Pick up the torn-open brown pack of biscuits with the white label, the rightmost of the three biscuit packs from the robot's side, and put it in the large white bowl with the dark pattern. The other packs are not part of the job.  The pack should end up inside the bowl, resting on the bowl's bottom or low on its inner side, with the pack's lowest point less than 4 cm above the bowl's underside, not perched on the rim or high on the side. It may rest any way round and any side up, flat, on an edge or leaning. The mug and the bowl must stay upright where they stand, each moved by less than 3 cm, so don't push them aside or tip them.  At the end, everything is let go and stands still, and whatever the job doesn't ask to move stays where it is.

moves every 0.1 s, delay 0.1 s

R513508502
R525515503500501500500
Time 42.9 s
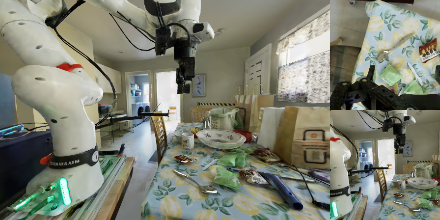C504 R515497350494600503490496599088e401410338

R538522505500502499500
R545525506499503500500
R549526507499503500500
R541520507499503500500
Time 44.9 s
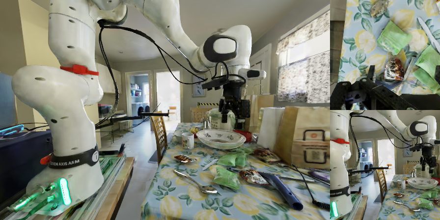C504 R564529356497600503499497600088e457414343

R537527505498503499500
R538529505498503499500
R540533506498503498500
R535528505498503499500
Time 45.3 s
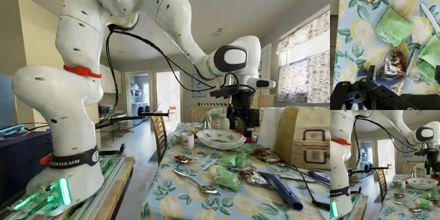C504 R573537357498600502501498600088e467419344

R533532505498503499500
R533534504498503499500
R532536504498503498500
R529533503497503498500
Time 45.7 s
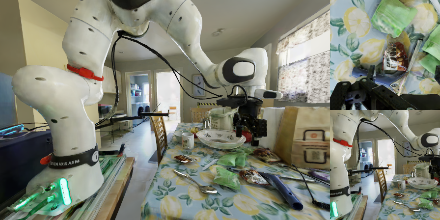C504 R580547359498600502503498600088e476425344

R523530502497502498500
R518525502498502499500
R514521501498502499500
R512517500498502499500
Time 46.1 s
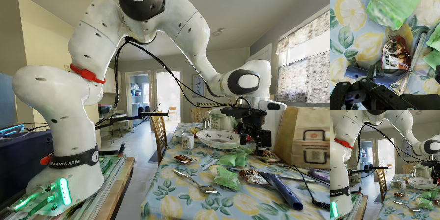C504 R585556360498600502504498600088e483431345

R511514499498502498500
R509512499498501498500
R508511499
R508510499
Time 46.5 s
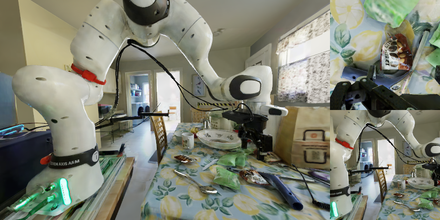C504 R587560360499600502505498600088e485434345

R508510499
R507509499
R506506499
R506504499
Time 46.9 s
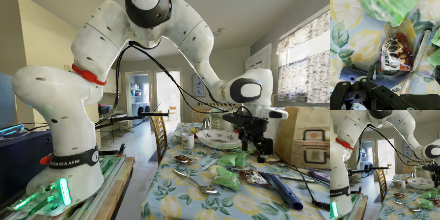C504 R587562360499600502505498600088e487436346

R505502498
R505501498
R505501498
R504501499
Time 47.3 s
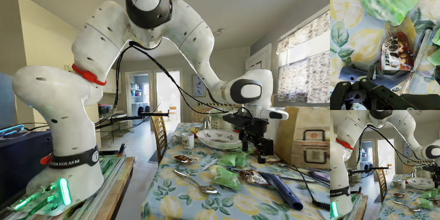C504 R588563360499600502505498600088e487436346

R503501499
hold
hold
hold
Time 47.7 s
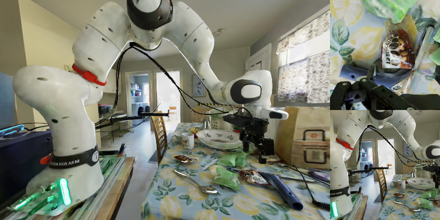C504 R589563360500600500506500600088e487437346

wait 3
R497508501502500500500
R496517501503500500500
R494528501505500500500
R492536501507500500500
R492539501507500500500
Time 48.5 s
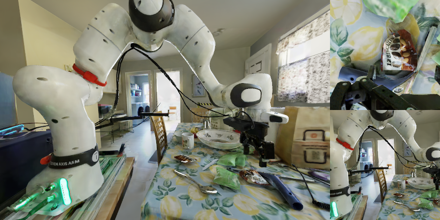C504 R589568359500600500506500600088e489439346

R493538502506499501500
R495533504505498501500
R497528506505498500500
R499520506505498500500
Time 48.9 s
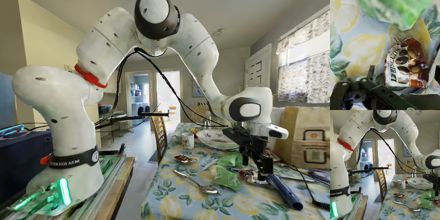C504 R587579358500600502507498600088e492444346

R501515505504498500500
R501508505504498500460
R502503505504499500460
R501501504504499500460
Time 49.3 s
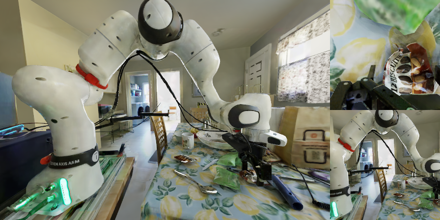C504 R587584359500600502507498600081e494446346

R501499504504499500460
R500499504504499500460
R499500504504499500460
R499500504504498500460
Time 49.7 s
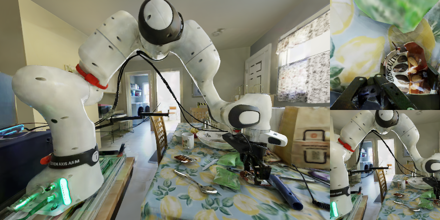C504 R587584359500600503507497600060e494447346

R499500502503499500460
R499501502
R498501501
R498501501
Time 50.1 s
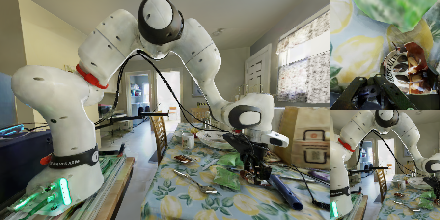C504 R587584359500600506506494600060e494447345

R498501501
R498486501
R498472501
R498449500
R497428499
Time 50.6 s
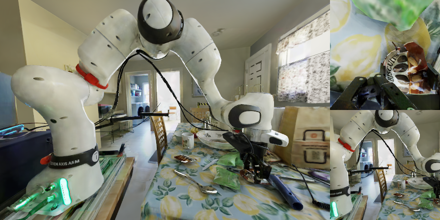C504 R588582360501600507505493600060e494445344

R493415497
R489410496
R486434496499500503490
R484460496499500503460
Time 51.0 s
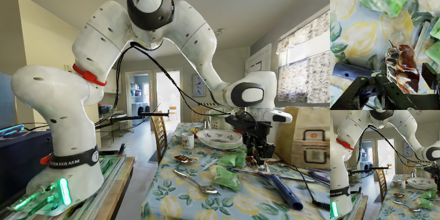C504 R591561361503600507505493600053e488437344

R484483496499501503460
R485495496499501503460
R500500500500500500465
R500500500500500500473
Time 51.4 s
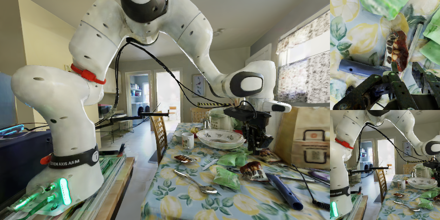C504 R589556361502600507505493600024e484433344

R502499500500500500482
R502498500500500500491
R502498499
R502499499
